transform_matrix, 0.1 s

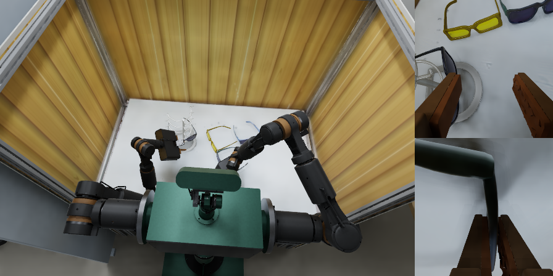R 357 -81 39, 15 15 -98, -60 80 3, 4. L 407 142 160, 41 -57 -71, -91 -31 -27, 33. Camera -179 0 1198, 53 2 -85, 7 -100 2
right matrix: -0.784 -0.602 0.151 0.357 -0.584 0.798 0.148 -0.081 -0.209 0.028 -0.977 0.039; gripper: 0.004
left matrix: 0.070 -0.911 0.406 0.407 -0.758 -0.313 -0.572 0.142 0.648 -0.268 -0.713 0.160; gripper: 0.033

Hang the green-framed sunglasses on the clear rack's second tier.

right matrix: -0.759 -0.633 0.151 0.356 -0.617 0.774 0.146 -0.079 -0.209 0.017 -0.978 0.050; gripper: 0.002
left matrix: 0.070 -0.911 0.406 0.407 -0.759 -0.313 -0.572 0.142 0.648 -0.268 -0.713 0.160; gripper: 0.034
